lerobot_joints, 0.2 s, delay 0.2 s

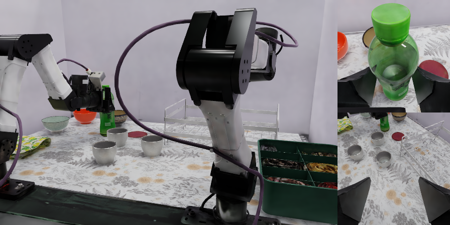R joints -13 56 43 -10 -66 -20, 278 -213 255, 57 81 -16, 82 -57 0, 86. L joints -7 110 49 55 0 0, 517 246 122, 99 -11 -11, -11 -99 0, 58. Camera -545 -325 374, 94 27 -23, 27 -96 0
{"right_j1.pos": -12.8, "right_j2.pos": 55.6, "right_j3.pos": 42.6, "right_j4.pos": -9.7, "right_j5.pos": -66.2, "right_j6.pos": -20.3, "right_grip.pos": 100, "left_j1.pos": -6.9, "left_j2.pos": 110.0, "left_j3.pos": 48.9, "left_j4.pos": 54.9, "left_j5.pos": 0.0, "left_j6.pos": 0.1, "left_grip.pos": 67}

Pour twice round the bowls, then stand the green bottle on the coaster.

{"right_j1.pos": -12.8, "right_j2.pos": 55.6, "right_j3.pos": 42.6, "right_j4.pos": -9.7, "right_j5.pos": -66.2, "right_j6.pos": -20.3, "right_grip.pos": 100, "left_j1.pos": -7.0, "left_j2.pos": 104.6, "left_j3.pos": 51.5, "left_j4.pos": 46.4, "left_j5.pos": -0.1, "left_j6.pos": 0.2, "left_grip.pos": 19}
